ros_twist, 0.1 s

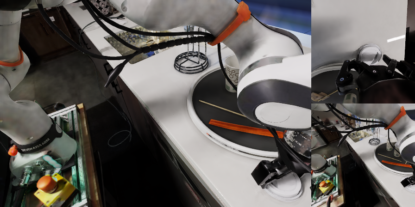R 556 -411 11, -1 1 -100, -98 18 2, 85. Camera 278 -488 473, 18 71 -68, 91 -38 -16

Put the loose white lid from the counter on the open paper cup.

twist: {linear: {x: -0.005, y: 0.002, z: -0.009}, angular: {x: 0.00, y: 0.00, z: 0.00}}
gripper: {position: 0.046}
